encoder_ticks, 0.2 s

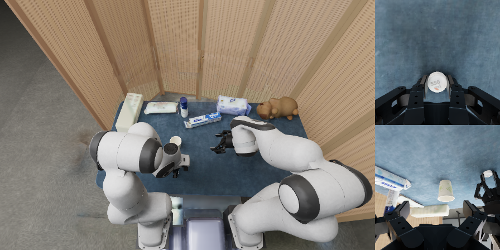R joints 32 -20 -22 -165 85 149 4, 380 -95 188, 31 68 -67, -91 42 0, 85. L joints 6 6 -19 -173 31 177 0, 263 137 22, -1 -1 -100, -100 -1 1, 29. Camera -128 38 1174, 54 2 -84, 0 -100 -2
2415,1826,1796,175,3018,3744,2089,85,2113,2111,1828,84,2398,4065,2050,29

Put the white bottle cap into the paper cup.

2415,1826,1796,175,3018,3744,2090,85,2126,2104,1819,80,2386,4062,2071,20
